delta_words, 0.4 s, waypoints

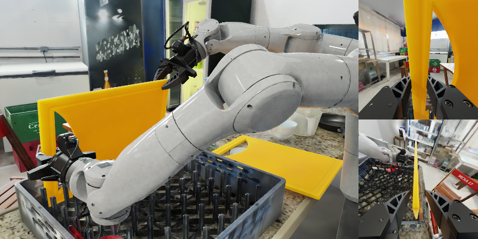R -56 172 868, -65 55 -53, -72 -20 67, 37. L -317 292 622, -74 2 67, 67 1 74, 33. Camera 460, 0 31 95, 100 -1 0

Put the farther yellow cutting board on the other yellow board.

R left 19 down 17 near 17 tipaway 0 close 37 L up 1 tipaway 0 close 33
